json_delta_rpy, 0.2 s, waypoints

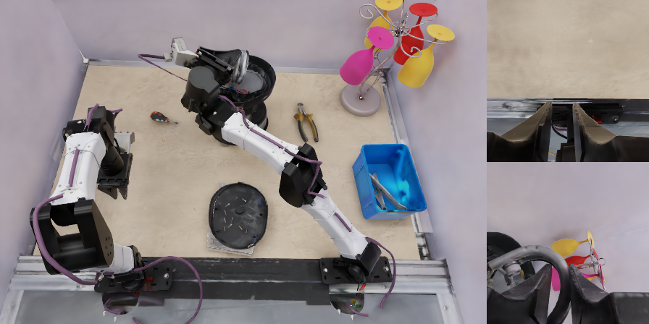R 509 28 315, 92 -39 6, -19 -28 94, 19. L 202 338 118, -1 0 -100, -2 -100 0, 19. Camera -146 61 956, 46 -6 -88, -4 -100 5

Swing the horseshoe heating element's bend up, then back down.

{"right": {"position": {"x": 0.2, "y": 6.4, "z": 8.5}, "rotation": {"roll": -9.2, "pitch": 1.4, "yaw": -0.1}, "grip": 0.00}, "left": {"position": {"x": 0.2, "y": 0.0, "z": -0.1}}}
